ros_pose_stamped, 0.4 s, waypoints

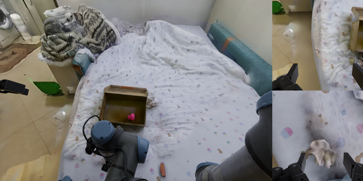R 260 46 285, 0 0 -100, 95 -31 0, 65. L 371 353 664, 50 2 -87, -1 -100 -3, 88. Camera 67 -63 987, 69 -1 -72, -1 -100 0
right_pose: {position: {x: 0.2602, y: 0.0456, z: 0.2852}, orientation: {x: -0.808, y: -0.589, z: 0.000, w: 0.002}}
right_gripper: {position: 0.0651}
left_pose: {position: {x: 0.3715, y: 0.3530, z: 0.6639}, orientation: {x: -0.966, y: 0.012, z: -0.259, w: 0.015}}
left_gripper: {position: 0.0876}

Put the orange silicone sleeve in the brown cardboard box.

right_pose: {position: {x: 0.2605, y: 0.0462, z: 0.3397}, orientation: {x: -0.808, y: -0.589, z: 0.000, w: 0.003}}
right_gripper: {position: 0.0652}
